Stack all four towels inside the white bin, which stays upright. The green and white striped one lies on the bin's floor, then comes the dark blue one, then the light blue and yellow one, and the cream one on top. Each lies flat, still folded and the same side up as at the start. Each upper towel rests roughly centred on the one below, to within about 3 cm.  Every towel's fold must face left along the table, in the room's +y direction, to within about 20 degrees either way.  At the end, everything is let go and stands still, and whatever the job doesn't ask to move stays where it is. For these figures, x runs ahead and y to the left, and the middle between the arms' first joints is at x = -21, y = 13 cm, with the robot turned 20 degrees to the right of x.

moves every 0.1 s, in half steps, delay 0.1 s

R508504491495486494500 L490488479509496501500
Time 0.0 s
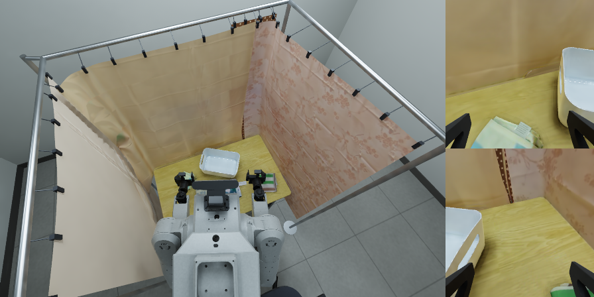C560 R550833394498533594600502502089e547827234 L424835390497534594600499504089e436827230

R519510484489472488500 L479482456515492503500
R535510481486468481494 L475484439515490506500
R541514480486470478494 L472488435514490505500e494460428
R526514479485466483493 L475484439515490503500e489458432
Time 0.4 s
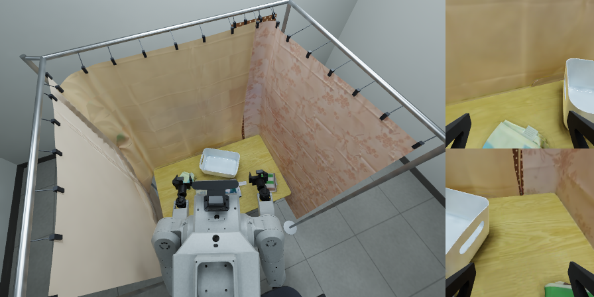C560 R552834391484540590598496519085e562825234 L421830383491522597600501509089e437823222

R526514479487466484500 L475480439517492504500
R534514480486468481495 L473480440517490504500
R534514480486468481500 L473482440517490504500
R532518478485466483495 L473482440517490504500e500456447
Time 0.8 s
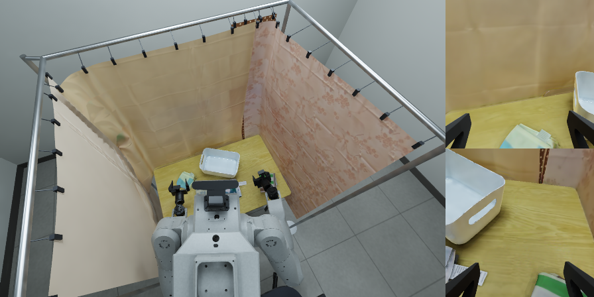C560 R555836387467550580590489543077e583819236 L415824371484508598599503516089e437815210

R534516480486466481500 L472482439517490504500e495456448
R534516480486466481495 L473480440514492505500
R534514480486466481500 L473480440515490503500
R535516481486466481495 L475480441517490504500
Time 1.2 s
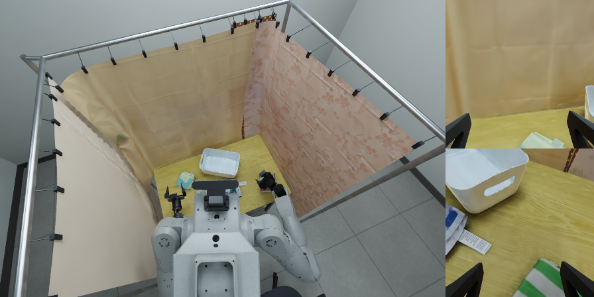C560 R559839383455561566575486564071e603810240 L410818360477493597597503523089e438807200

R535514481486466481500 L475482441517490504500e503460463
R535514481486468481495 L472482442517490504500e498462464
R534512482486468481500 L474482443517490504500
R534514482486466481494 L474480443517490504500
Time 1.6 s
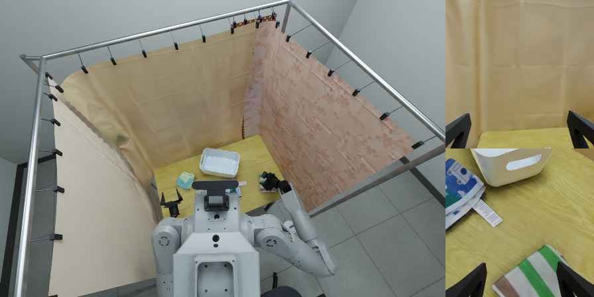C560 R563841378449572548556486581065e619798247 L404812348470478593595502531089e440799194

R536514483488466482500 L474482443517490504500
R534514482488466482495 L471482443515490503500e576478492
R531514483486468481500 L471482443515490503500
R530514484486468481495 L481488460512490501500e596494513
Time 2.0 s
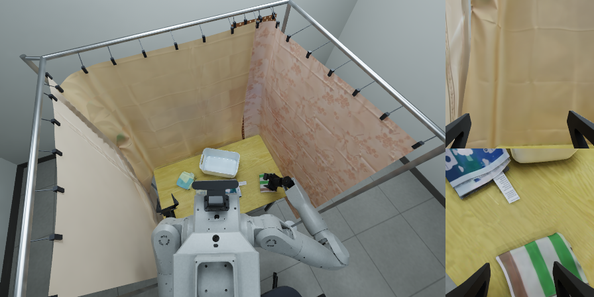C560 R568844373448581528534490593058e631786256 L399807338467466588593502536089e446794190

R532510488488466482500 L489496478506492499500e555496509
R532510493490466483495 L496506492
R531512494488466482500
R528520498493474485500 L499504502
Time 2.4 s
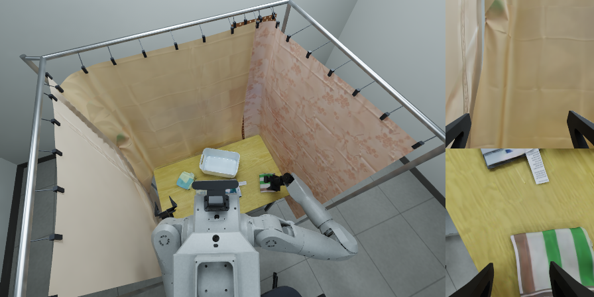C560 R572848368452587507510498599051e639776266 L398806334463462585592500540089e457794192

R530526502498482489500 L499504502
R523532506499492494500 L499504502
R511536498
R507528505
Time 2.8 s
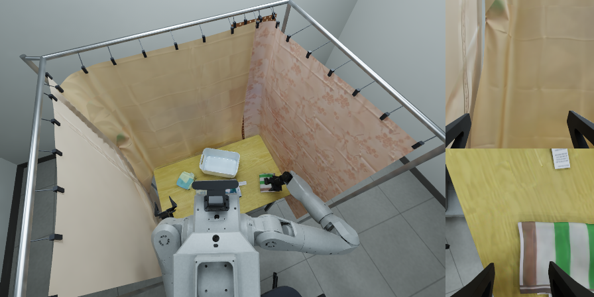C560 R575854367457590498499501600050e640774272 L397806334463462585592500540089e458794192

R505520506
R508516506
R508516503
R508518503
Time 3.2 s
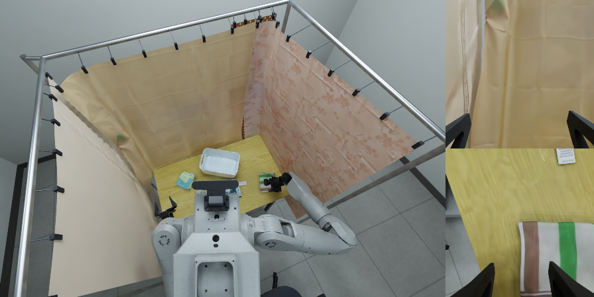C560 R575858367457590498499501600050e639777272 L397806334463462585592500540089e457794192

R507516505
R507516505
R507510505
R508504503
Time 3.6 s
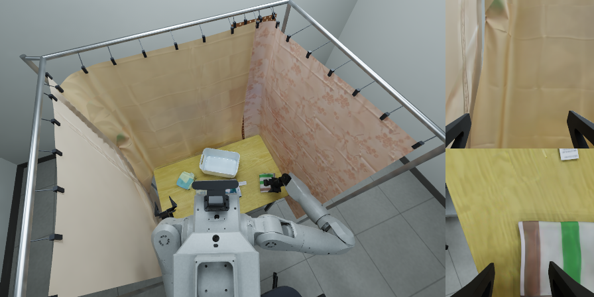C560 R576860367457590498499501600050e638778272 L397806334463462585592500540089e457794192

R506502502
R506502502
R508500503
R508502503
R504502501
hold
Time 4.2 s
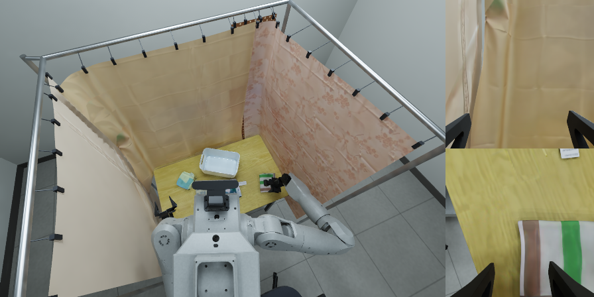C560 R576861367457590499499501600050e638779272 L397806334463462585592500540089e457794192

hold
hold
R502530504
R504556508
R501548506
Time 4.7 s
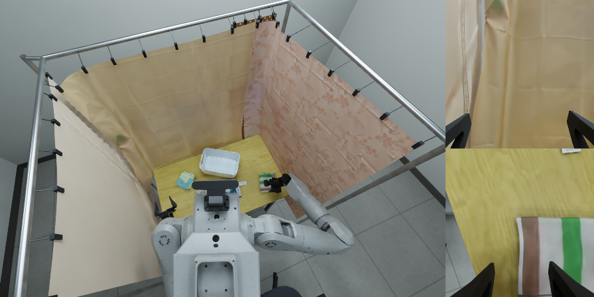C560 R577864368458591499498501600050e637780272 L397806334463462585592500540089e457794192

R497538505
R498536506
R502536508
R494528501
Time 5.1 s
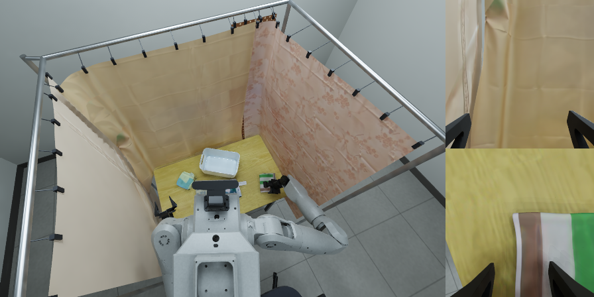C560 R577873368458591499498500600050e634786272 L397806334463462585592500540089e457794192

R496522499
R499518504
R501518503
R499518502
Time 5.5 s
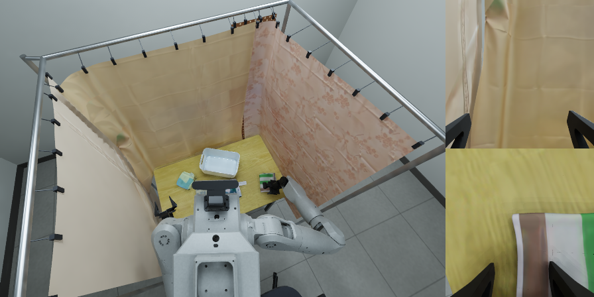C560 R577878368457590499499501600050e632789273 L397806334463462585592500540089e457794192

R498516499
R498516499
R498518499
R498514499
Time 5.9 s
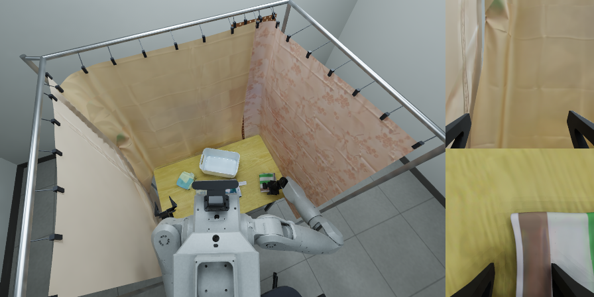C560 R577880369457590499498500600050e631791273 L397806334463462585592500540089e457794192

R498508499
R499504497
R499504497
R499504497
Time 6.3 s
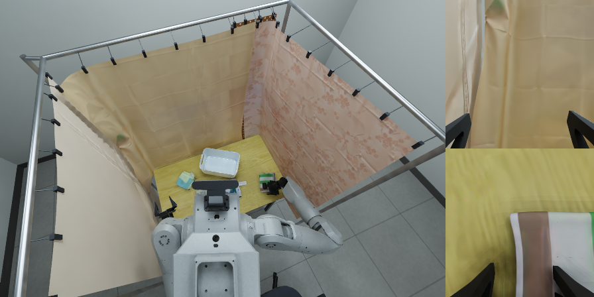C560 R577881369457590499499500600050e630792273 L397806334463462585592500540089e457794192

R498504499
hold
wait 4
R501500506500502500495
R502498511500502500495
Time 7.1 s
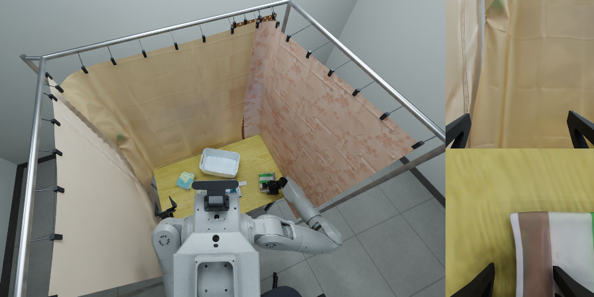C560 R577881369457590499499500600049e630792273 L397806334463462585592500540089e457794192

R500498510500500500492
R500498507500500500492
R501496503500500500492
R502494501500500500492
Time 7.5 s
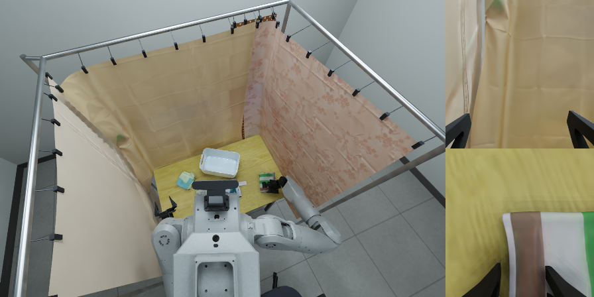C560 R577881371457590500499500600037e630793274 L397806334463462585592500540089e457794192

R502468508500500500492
R499444516500500500492
R493416527502498501492
R490398535503498502495
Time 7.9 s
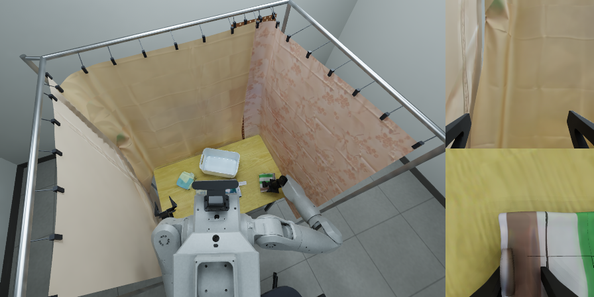C560 R576877371457590498499502600030e631791274 L397806334463462585592500540089e457794192

R478388536505496506495
R469388534508496510506
R452396530506494512500
R442404528505494511500
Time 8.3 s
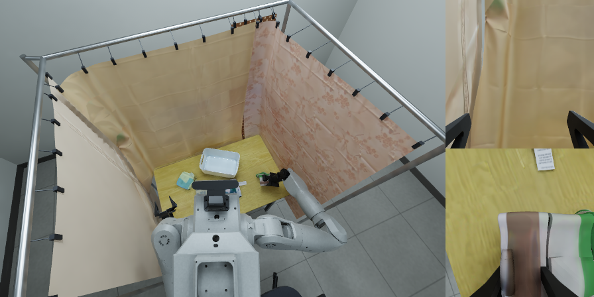C560 R572857377453588500498499600030e634786277 L397806334463462585592500540089e457794192

R430408531508496510500
R420412535509496511500
R417416532508494513500
R417416532505494513500
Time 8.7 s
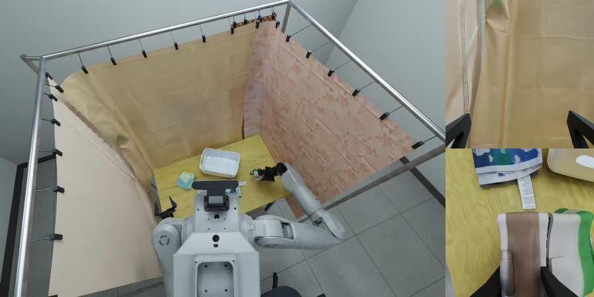C560 R559842382448585501495496600030e632788283 L397806334463462585592500540089e457794192

R418414533506496512500
R417410535508496513500
R417410532508494513500
R417412532508494513500
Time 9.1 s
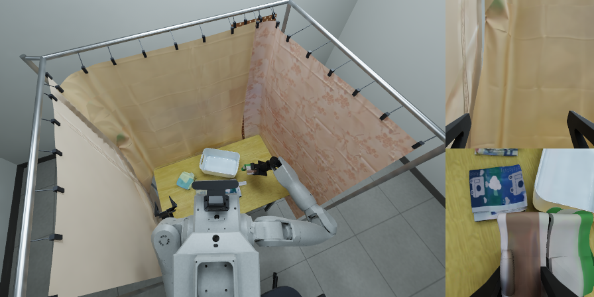C560 R543827387442581501493493600030e627794291 L397806334463462585592500540089e457794192

R450442523506496509500
R482468512505498503500
R500490500
R501494498
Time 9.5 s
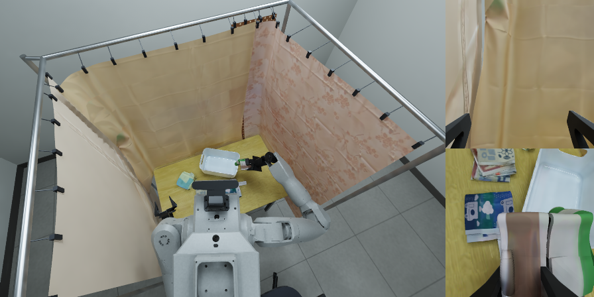C560 R534818391438578503491490599030e623797298 L397806334463462585592500540089e457794192

R501492498
R501492498
R503496499
hold
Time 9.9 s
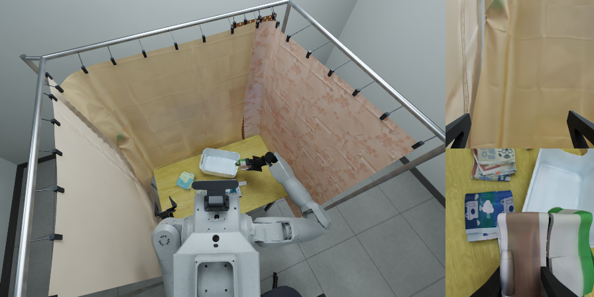C560 R534818391438578503491490599030e623798299 L397806334463462585592500540089e457794192

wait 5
R470500511498500499500
R444500522496498495500
R439496525
R440488534501498498500
R441492537500498493500
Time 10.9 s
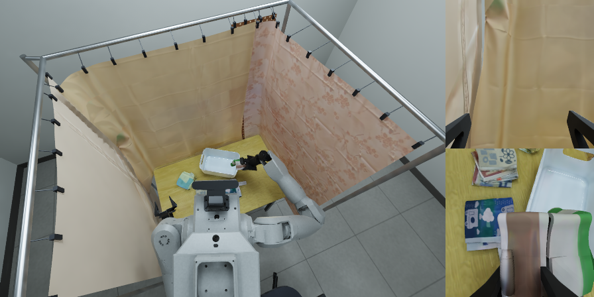C560 R525819392440580499489493599030e618801306 L397806334463462585592500540089e457794192

R431494537498496492500
R448488525
R452488527501498498500e476496549
R448496532499500494500e472492558
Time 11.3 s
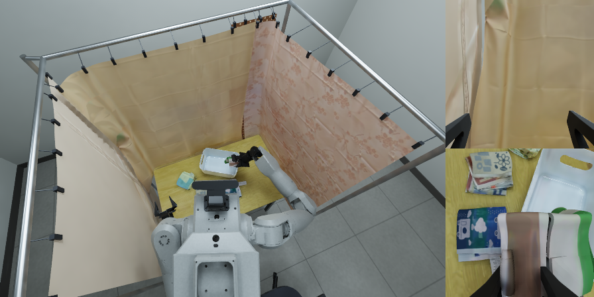C560 R514819397444583497487495599030e610803318 L397806334463462585592500540089e457794192

R432498535497498493500
R452486527
R452490527501498498500
R448502532500498493500
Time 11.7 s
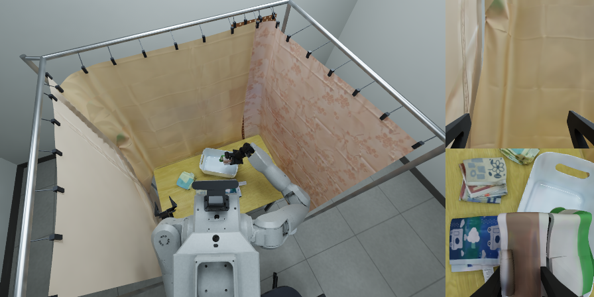C560 R504818402446584495486497599030e603802328 L397806334463462585592500540089e457794192

R430510534497496493500e450486568
R446494521e470484550
R461498531502498497500
R465516547502502494500
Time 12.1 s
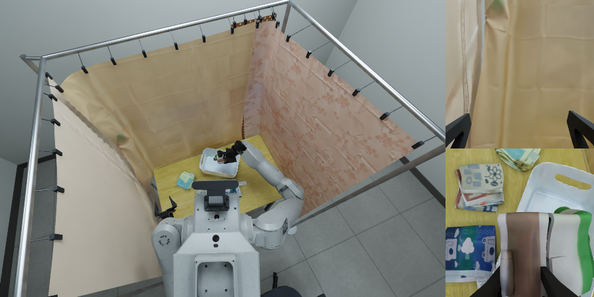C560 R494821406450586492483500599030e596801337 L397806334463462585592500540089e457794192

R445536547498500492500
R444542539
R458544544501498498500
R470552547502500497500e460498526
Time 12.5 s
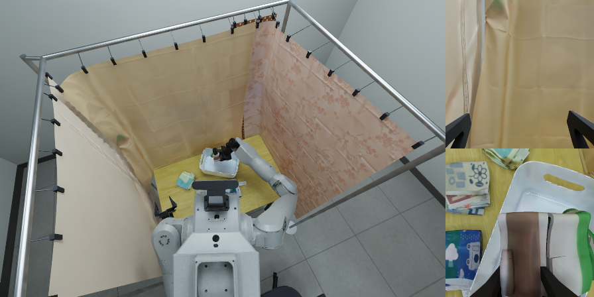C560 R486828413453588491483501598030e587801343 L397806334463462585592500540089e457794192

R487534532e481492521
R486530527
R482538536501500498500
R475556546501500496500
